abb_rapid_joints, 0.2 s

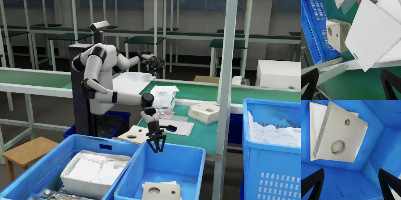R joints -29 54 -34 -102 -1 73 -25, 504 -401 80, 35 -40 -85, 54 -65 53, 76. L joints 50 42 84 -121 23 -59 -85, 245 397 233, 67 -41 -62, -55 30 -78, 88. Camera 934 -1643 812, -33 88 -34, 94 35 0
T_ROB_R: MoveAbsJ [-29.1,53.9,-34.2,-101.8,-0.9,73.0,-24.7], vmax, fine, tool0;
T_ROB_R: g_MoveTo 75.6;
T_ROB_L: MoveAbsJ [49.9,42.4,84.3,-121.1,23.4,-58.9,-85.1], vmax, fine, tool0;
T_ROB_L: g_MoveTo 88.2;

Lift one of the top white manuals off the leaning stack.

T_ROB_R: MoveAbsJ [-25.6,63.6,-35.3,-117.2,0.1,68.8,-19.4], vmax, fine, tool0;
T_ROB_R: g_MoveTo 42.4;
T_ROB_L: MoveAbsJ [42.7,41.8,71.5,-122.7,16.1,-62.2,-78.1], vmax, fine, tool0;
T_ROB_L: g_MoveTo 90.0;
